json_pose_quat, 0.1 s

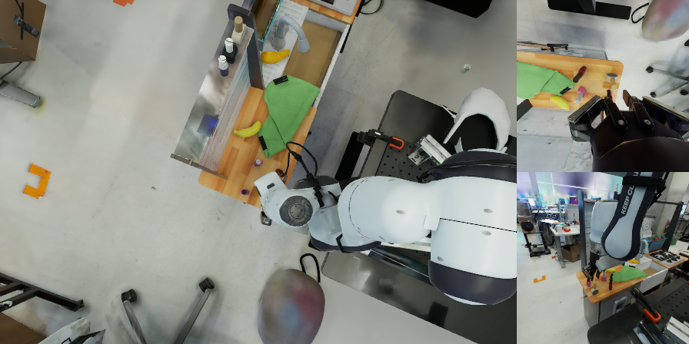R 548 177 119, 17 3 -98, -16 99 0, 30. Camera 584 162 1259, 2 -5 -100, -91 -42 0
{"arm": {"position": [0.548, 0.177, 0.119], "rotation": [0.086, -0.081, 0.993, 0.008], "gripper": 0.030}}

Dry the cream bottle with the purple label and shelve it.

{"arm": {"position": [0.550, 0.177, 0.106], "rotation": [0.086, -0.080, 0.993, 0.009], "gripper": 0.046}}
